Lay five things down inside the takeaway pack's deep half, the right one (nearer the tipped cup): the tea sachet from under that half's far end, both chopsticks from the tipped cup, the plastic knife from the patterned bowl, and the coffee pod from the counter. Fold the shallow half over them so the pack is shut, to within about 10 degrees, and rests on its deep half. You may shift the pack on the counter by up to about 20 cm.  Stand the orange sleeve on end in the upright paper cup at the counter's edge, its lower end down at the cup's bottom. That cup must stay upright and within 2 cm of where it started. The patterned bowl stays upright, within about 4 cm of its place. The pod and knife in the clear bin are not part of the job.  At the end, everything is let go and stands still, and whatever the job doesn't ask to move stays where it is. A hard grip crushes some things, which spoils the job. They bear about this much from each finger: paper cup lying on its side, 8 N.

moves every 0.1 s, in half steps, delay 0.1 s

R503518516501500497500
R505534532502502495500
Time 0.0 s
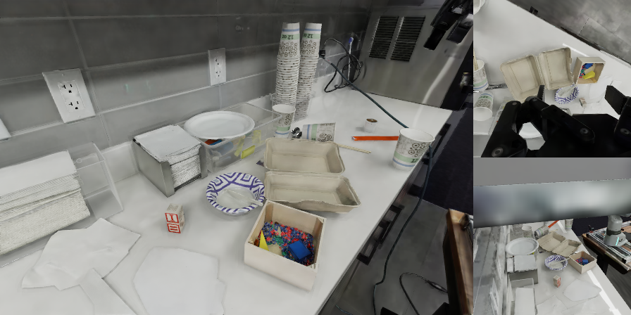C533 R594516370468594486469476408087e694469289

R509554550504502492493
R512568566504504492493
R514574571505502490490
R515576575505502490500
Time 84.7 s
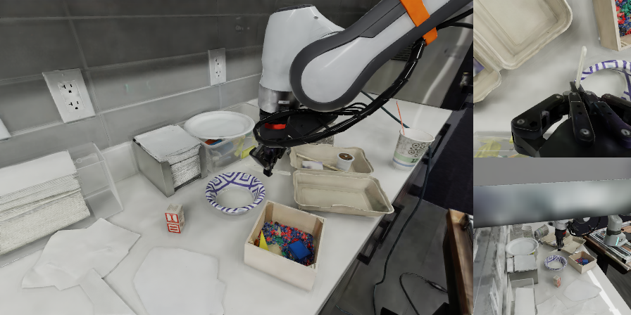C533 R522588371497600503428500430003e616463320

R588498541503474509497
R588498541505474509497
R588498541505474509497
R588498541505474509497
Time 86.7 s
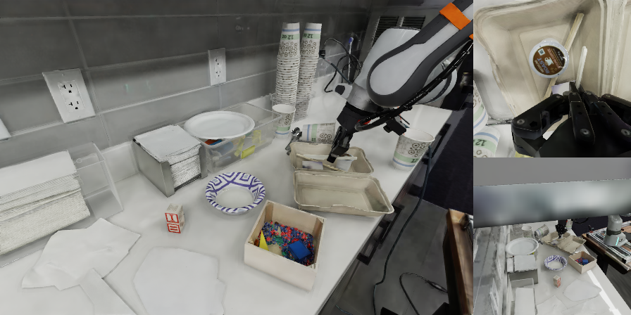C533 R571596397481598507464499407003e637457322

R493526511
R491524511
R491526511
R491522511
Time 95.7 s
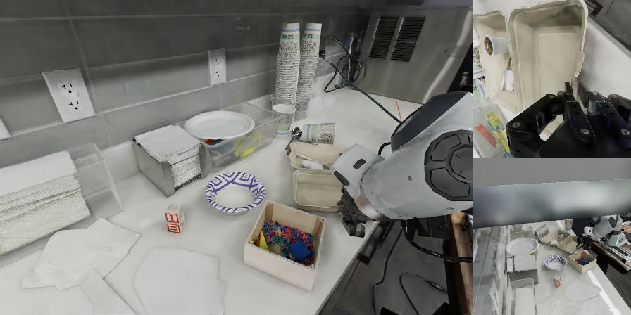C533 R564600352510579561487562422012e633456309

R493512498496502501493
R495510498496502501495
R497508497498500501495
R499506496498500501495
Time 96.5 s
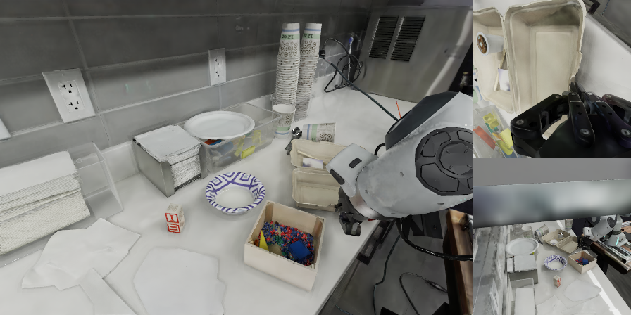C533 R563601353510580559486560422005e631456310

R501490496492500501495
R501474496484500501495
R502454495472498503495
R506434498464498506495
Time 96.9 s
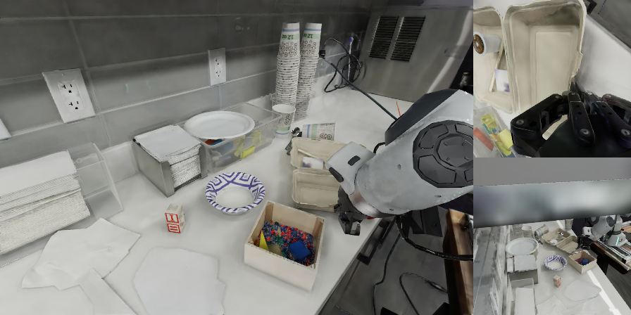C533 R562601352510582556485557419005e633456309

R510430503468496507495
R512434504475496507495
R515452501485496505495
R516466497492496503495
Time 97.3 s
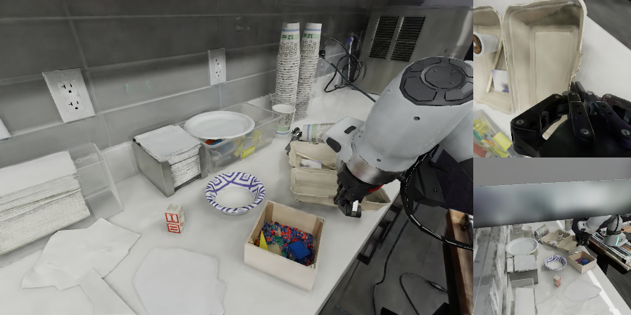C533 R561594353508591542483542411005e641455306

R517478494
R514482493
R514482493
R513480495
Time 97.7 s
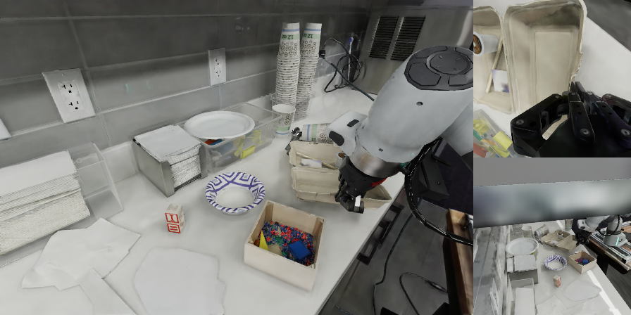C533 R562593353507591540483540410005e643454305

R511480496
R510484499
R508490499
R506496500
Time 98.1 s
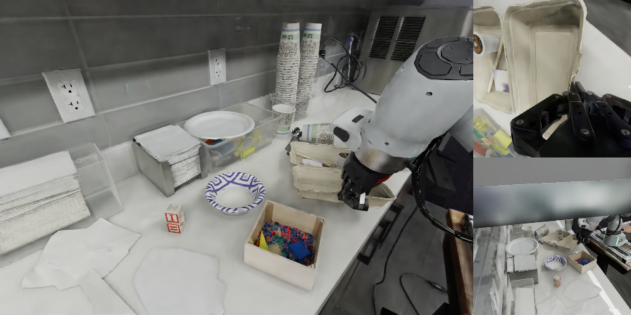C533 R562591352506592539484540410005e646454303

hold
hold
R499504503
R497504503
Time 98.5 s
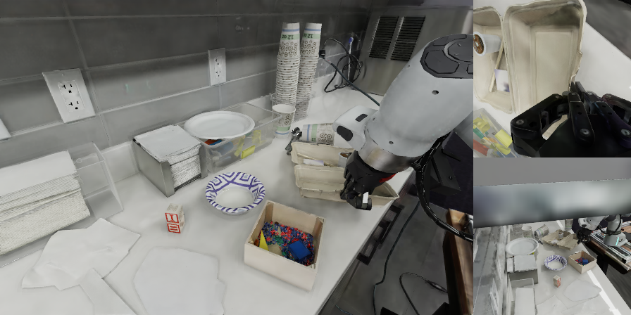C533 R563590352506592540484540410005e648454302

R496502501
R496502501
R494502502
R494502502
R494502502
R495492504490500501495
R498482505482500502495
R499462509470500506495
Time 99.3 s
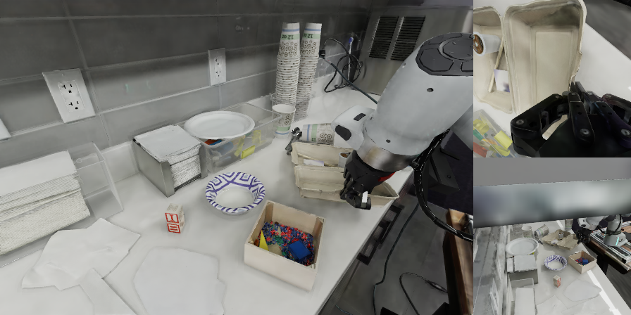C533 R563590352507592539484539409005e647454303

R500446513461498509495
R504432518455498511495
R507426521453498512495
R506428523453498512495
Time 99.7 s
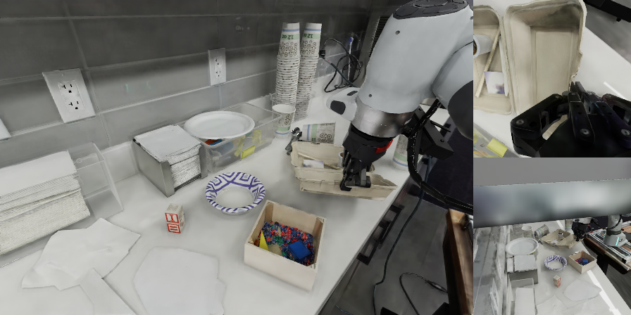C533 R563584354504599516482517403005e652454305

R506432523451496513495
R505438528451496511495
R503442533449496511495
R501448540449498511495
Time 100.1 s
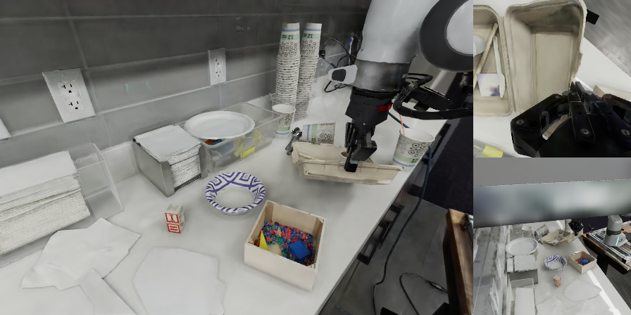C533 R565576358499600493482493402005e657454307

R499454545451498511495
R497464554450498509495
R497470558451498506495
R497476565451498506495
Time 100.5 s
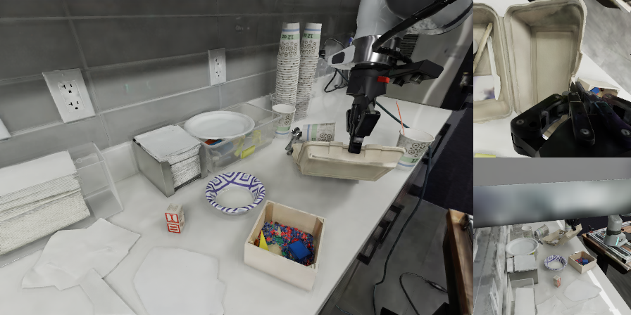C533 R567566363492592462484461409005e653455314

R499480570451500506495
R500488574451500506495
R502494573455500505495
R501502563465498502495
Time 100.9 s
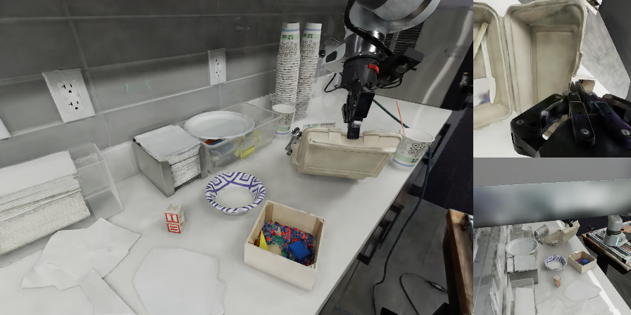C533 R567561370487578439487438423005e640457323

R501508557470498500495
R500508549475498500495
R500506544479500501495
R504506541481500500495
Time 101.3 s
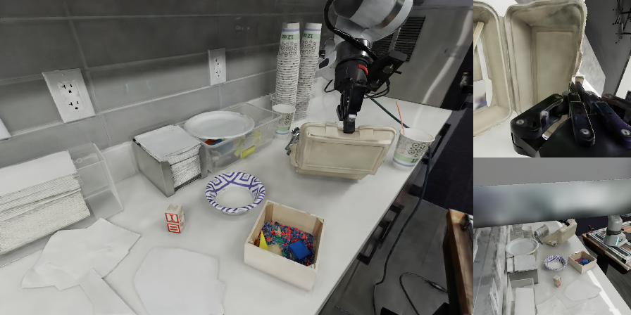C533 R568561376487567427490426434005e627462332

R506504536485500499495
R507504533485500499495
R507504533485502501495
R507506532485502501495
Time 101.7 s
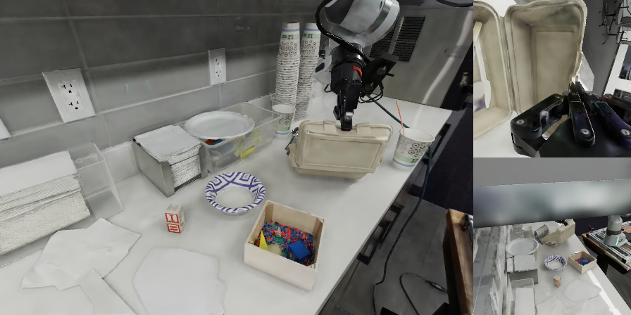C533 R568561380487560421491420441005e621466338

R507506527489502499495
R505506521493502498495
R503506516
R504504511
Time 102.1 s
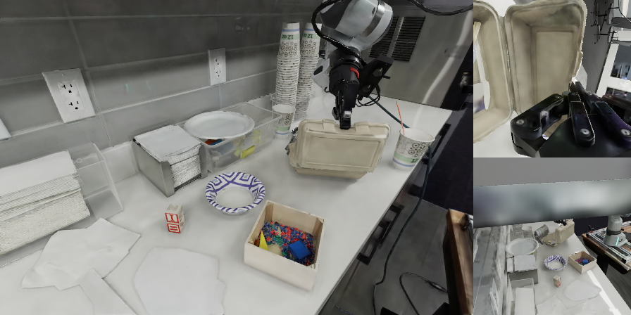C533 R568561382486556418492417445005e619469342

R505502509
R505502509
R504502507
R504502505
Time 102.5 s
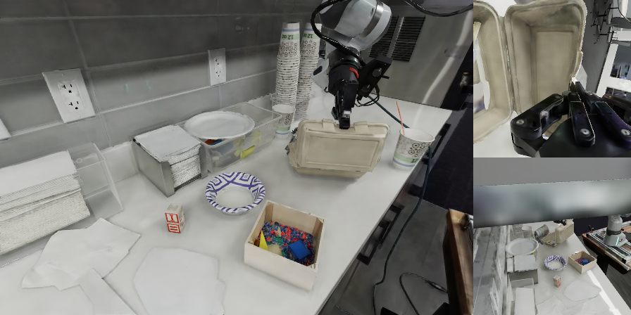C533 R568561383486555418491417445005e618470343

hold
hold
hold
hold
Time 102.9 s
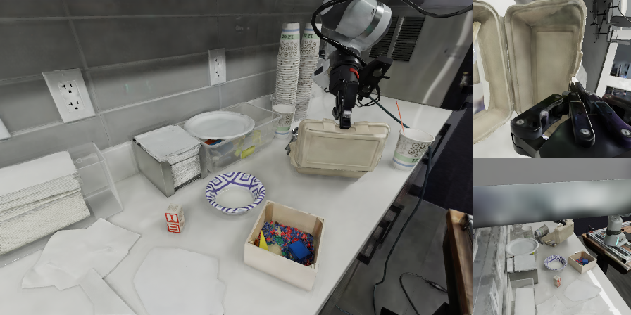C533 R569562384486555418491417446005e618470344

hold
hold
hold
hold
R502500499500500500540
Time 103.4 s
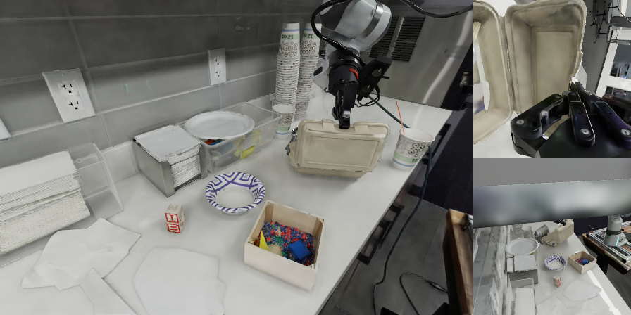C533 R568561383486555418491417446005e618470344

R502500499500500500540
R502500499500500500540
R502500499500500500540
R500500500500500500538
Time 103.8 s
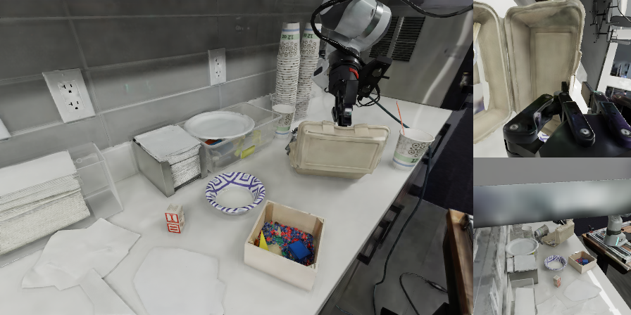C533 R568561384486555418491417446031e618470344

R500500500500500500528
R500500500500500500518
R500500500500500500508
hold
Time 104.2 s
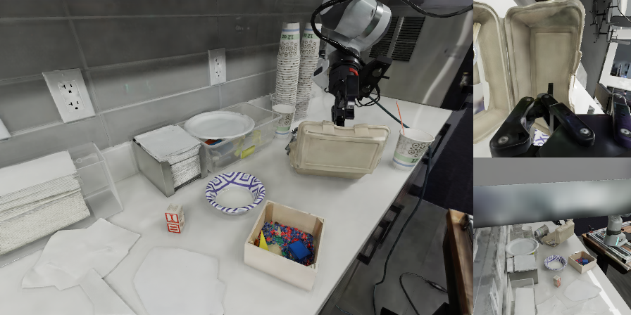C533 R568561384486555418490417446064e618470344

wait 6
R500506494508500499506
R498512488518500496506
R497524478532500495514
R496532465544500493509
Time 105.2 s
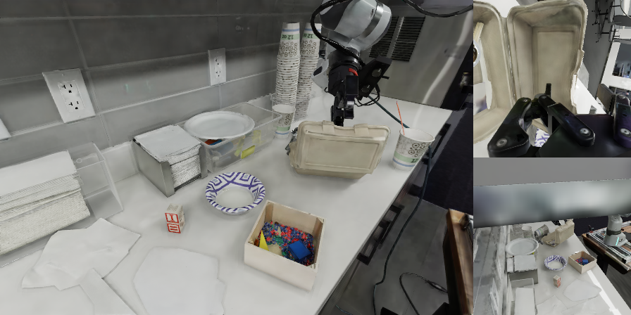C533 R568563384486558420490418443070e619469342

R499532454552500493516
R503530448556500491508
R508532457557500493507
R512536466556500496500
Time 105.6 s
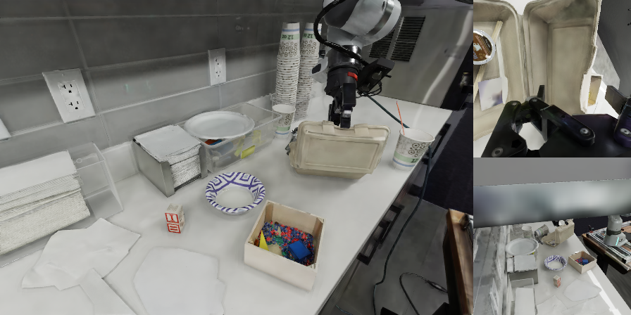C533 R566568382490574434486433427088e624463334

R516542484552500497500
R518548498547500496500
R521532524535498498500
R522514545525498500500
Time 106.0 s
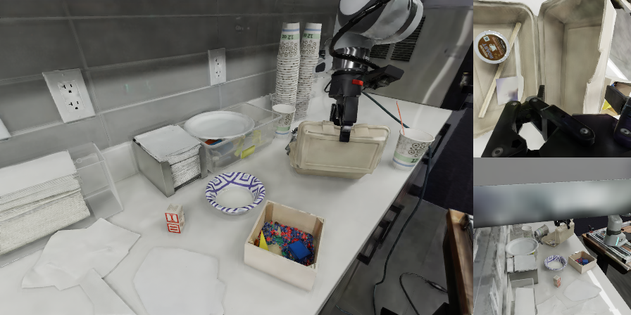C533 R567574382494590458483457411087e634458325

R520498563519498500500
R522492575517498500500
R521492586519498500500
R521496592523496499500
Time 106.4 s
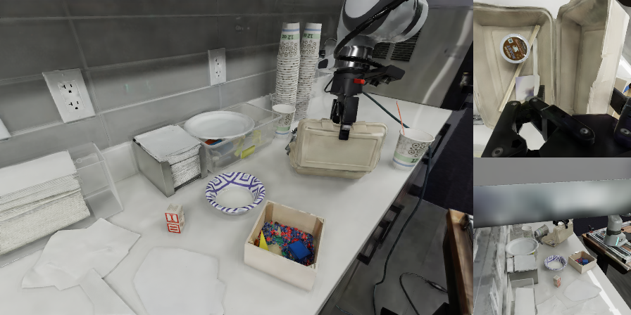C533 R569574389494594466482465408087e636457324

R520506595526496495500
R518514595530494494500
R517524593535494492500
R517530592539494491500
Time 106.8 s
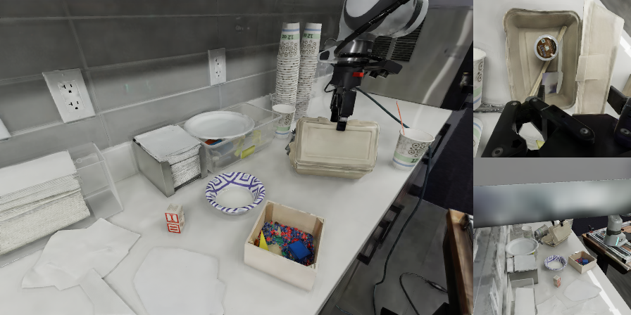C533 R572573402495597477481477405087e635458325

R516536583544496491500
R514538571542496492500
R514536552536496494500
R509534537532496495500
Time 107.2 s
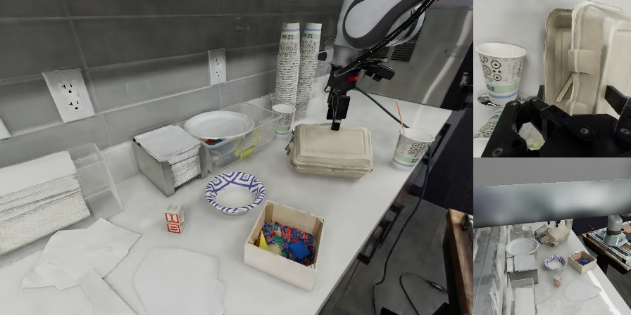C533 R574577415500600497481497402087e633458326

R505530526530496494500
R503526520526496495500
R503524514522496497500
R502522512520496497500
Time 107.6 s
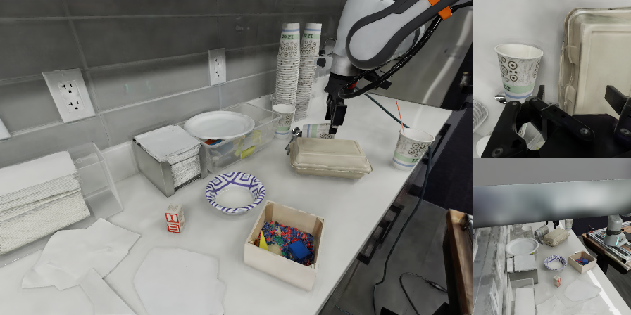C533 R575580420503600509482510402087e633458326

R504520511518496498500
R501520510518496498500
R501520510518496498500
R502518506515496499500
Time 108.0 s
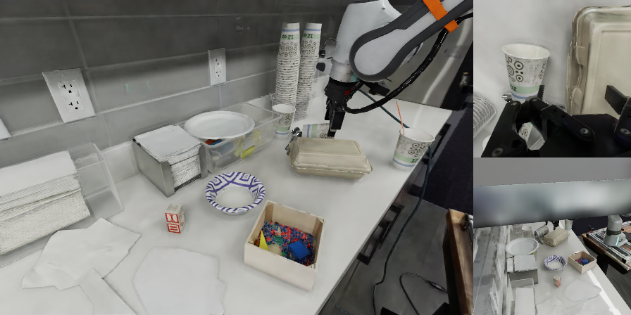C533 R575583422504598519482519404087e632459327

R501514502511496501500
R499508498506496500500
R499506498504496501500
R499504498
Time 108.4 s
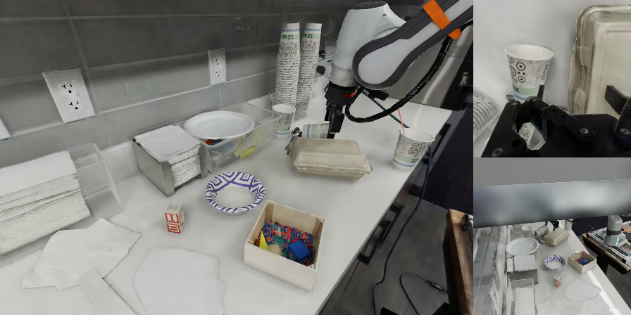C533 R576584423505597522482523404087e632459327

R499504498
R499504496
R499504496
hold
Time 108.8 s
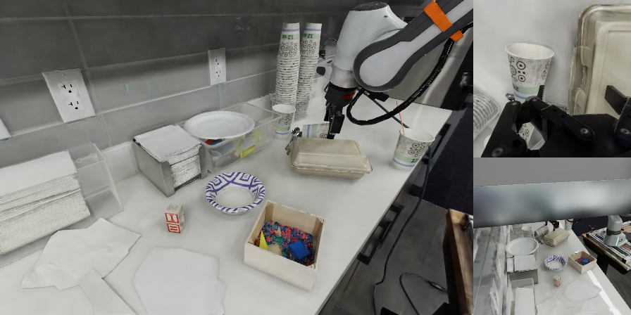C533 R575585423505597524483524404087e632459327

hold
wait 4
R500476500
R500452500
R500416500
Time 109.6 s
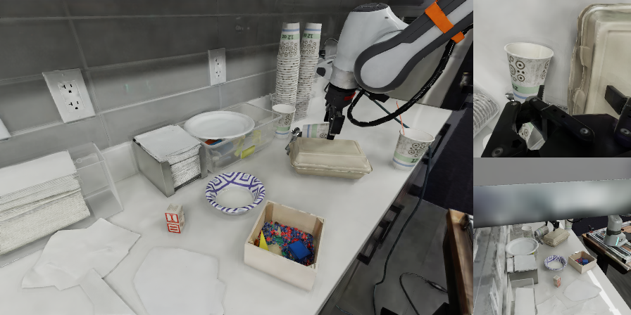C533 R575584423504597524484525404087e633458326

R503386497
R502386495
R504398492
R505434490
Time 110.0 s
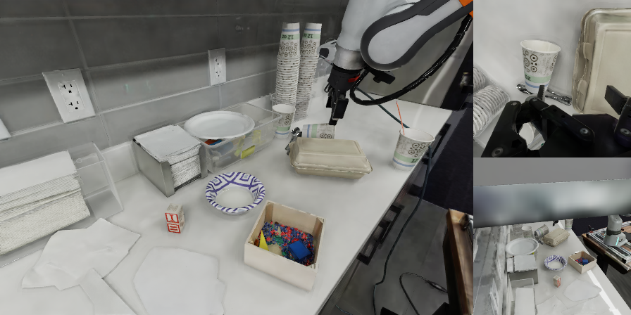C533 R575571424503597525483525405087e639457323

R503466490
R502486493
R502496493
R501496496
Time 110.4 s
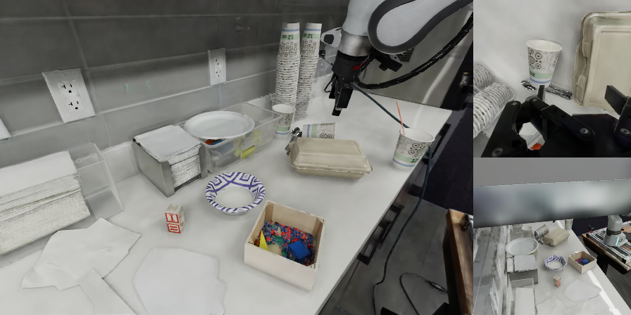C533 R575565423502597525483525405087e644456321

R501496496
R499494498
R497494499
R498496501
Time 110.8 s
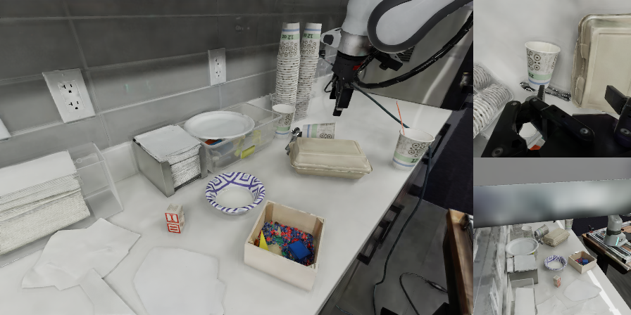C533 R576565423504597524483524404087e644456321

hold
hold
hold
hold
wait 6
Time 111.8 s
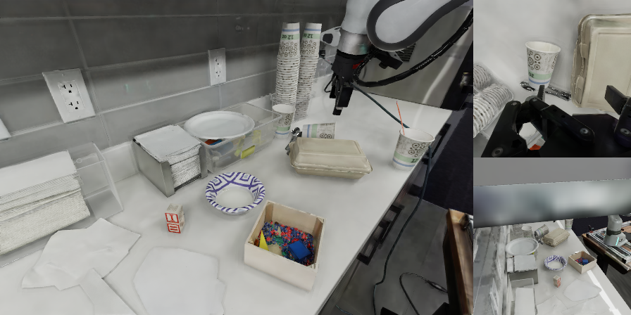C533 R575564423504597524483524404087e644456321

hold
hold
hold
hold
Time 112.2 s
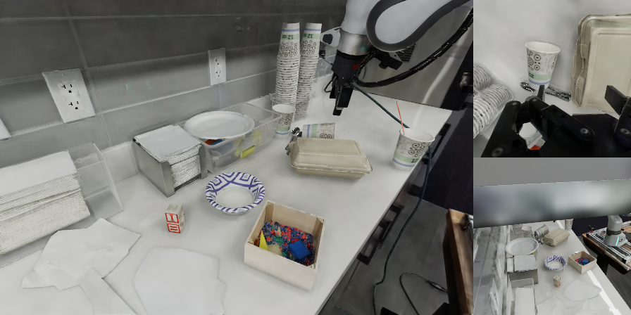C533 R576565423504597524483524404087e643456321

done
